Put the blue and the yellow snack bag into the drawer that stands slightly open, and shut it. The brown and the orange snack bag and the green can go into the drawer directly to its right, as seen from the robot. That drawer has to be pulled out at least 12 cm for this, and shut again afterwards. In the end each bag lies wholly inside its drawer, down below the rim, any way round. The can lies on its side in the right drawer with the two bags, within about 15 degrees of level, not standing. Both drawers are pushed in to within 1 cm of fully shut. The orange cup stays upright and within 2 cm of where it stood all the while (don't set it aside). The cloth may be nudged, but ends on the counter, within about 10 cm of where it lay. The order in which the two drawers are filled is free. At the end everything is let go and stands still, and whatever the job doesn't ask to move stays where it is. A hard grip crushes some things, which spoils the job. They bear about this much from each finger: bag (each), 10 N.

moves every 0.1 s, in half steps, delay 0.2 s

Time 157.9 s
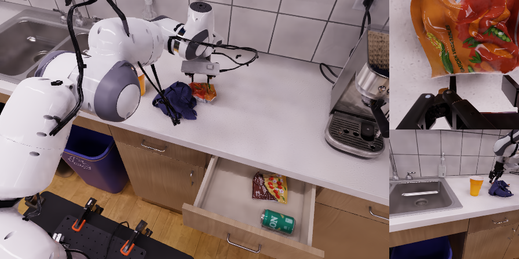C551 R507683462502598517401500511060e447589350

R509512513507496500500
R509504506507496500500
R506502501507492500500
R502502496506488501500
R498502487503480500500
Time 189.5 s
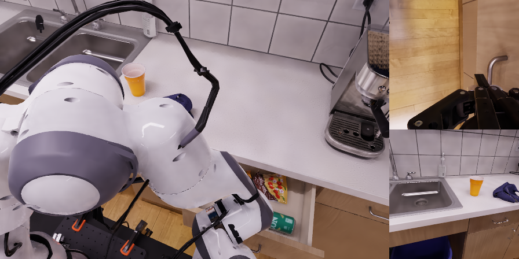C551 R530718304510593536533463587000e465561299

R528520522500500493500
R529516526501500492500
R530514538504500492500
R538514559508500491500
R544514574510500490500
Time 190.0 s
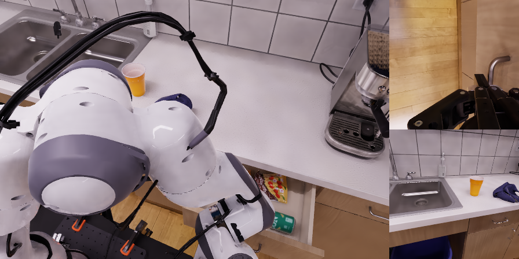C551 R531720307511592537533461586000e467563300

R550514592515500489500
R555514606516500488500
R551514594515498489500
R551514597516498491500
R552514598516500491500
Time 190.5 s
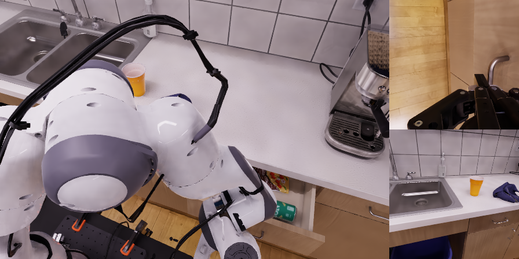C551 R536720320514589543532455583000e468565302

R550514595517500490500
R553514603517500490500
R555514609520500490500
R552514605518500491500
R553514610519500489500
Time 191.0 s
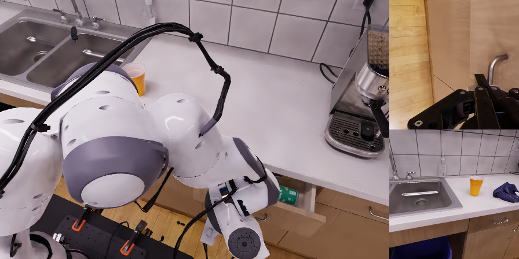C551 R541720332516586549530448580000e470568304

R554514611519500489500
R549514601517500490500
R549514601517500490500
R549514601517500490500
R546512593517500490500
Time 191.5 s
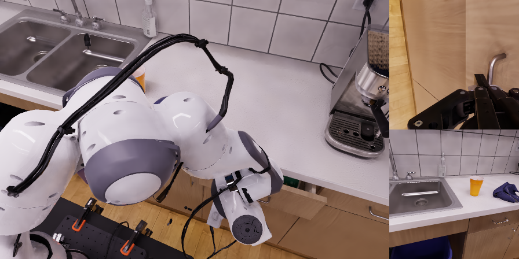C551 R547721350520580557528439574000e473574308

R543512585516500491500
R538512572514500492500
R533512562510500493500
R530512555510500493500
R528512552510500493500
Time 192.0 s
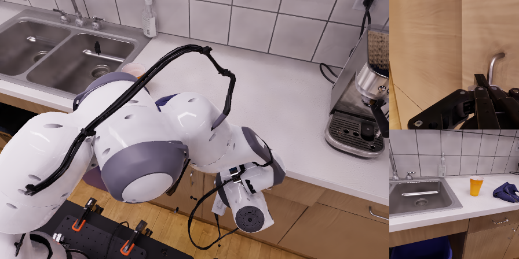C551 R552721361521575563526434570000e475578310

R526512553510502493500
R526512553510502493500
R523510545508502494500
R518510539506500495500
R518506534506500495500
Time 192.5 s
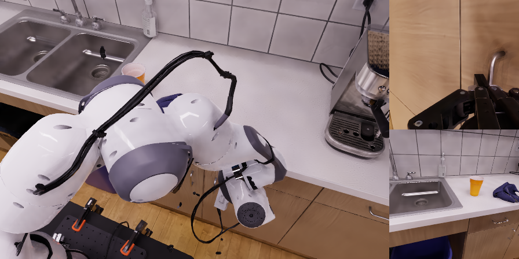C551 R554721365522573564526432568000e476580311

R516504533506500495500
R516502533506500495500
R516502533506500495500
R509494516504500495500
R502484496500500497500
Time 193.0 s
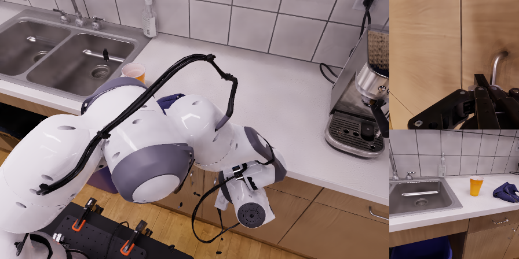C551 R554723366522573565526431568000e477581311

R491468467499500498500
R482456441494502499500
R482456441
R468434419490500503500
R453422403484498505500
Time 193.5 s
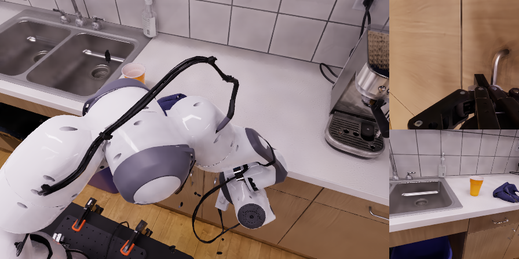C551 R556721365524572565526431568000e476580310

R442416394482500509500
R439414393480502510500
R439422403481504511500
R439434413483504510500
R446458433486504508500
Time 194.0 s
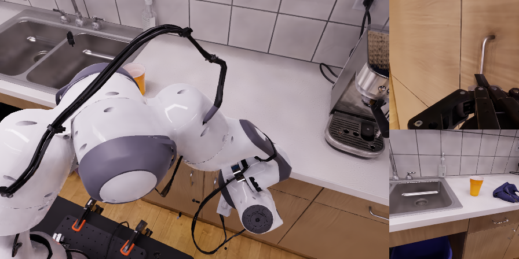C551 R554707353522577560524436573000e470569306

R454478447489504508500
R462494458490504507500
R467502462490504507500
R471504464492504506500
R472504466491504504500
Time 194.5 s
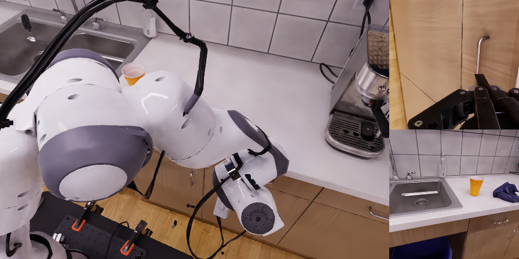C551 R550702349521578559526438574000e465562304

R477500472492502503500
R484496482
R491494492
R496496498
hold
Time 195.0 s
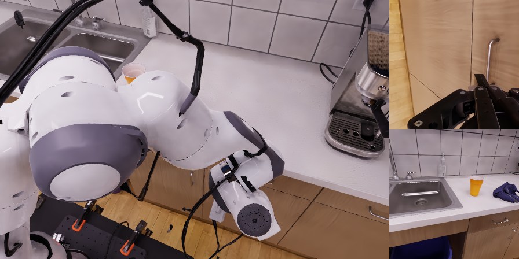C551 R547702344520581555528441576000e463561303

R502504503
R502504503
R504504502
R504504502
R504504499
R504504499
R504504499
R504504502
R504504502
R504504502500500500540
R504504502500500500540
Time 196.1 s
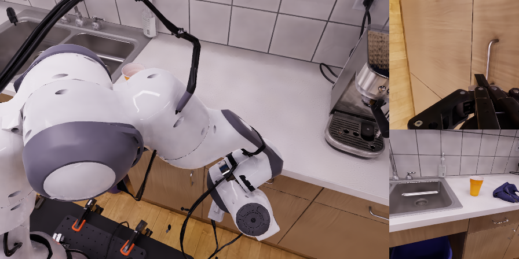C551 R546702344520581555528442576000e462560303

R504504502500500500540
R504504502500500500540
R504504502500500500540
R504502502500500500540
R504502502500500500532
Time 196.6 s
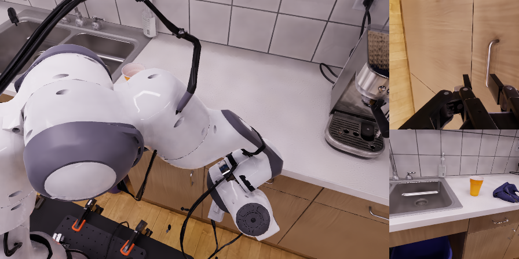C551 R546702344520581555528442576038e463560303

R503500500500500500524
R500500500500502500515
R500500500500502500506
hold
hold
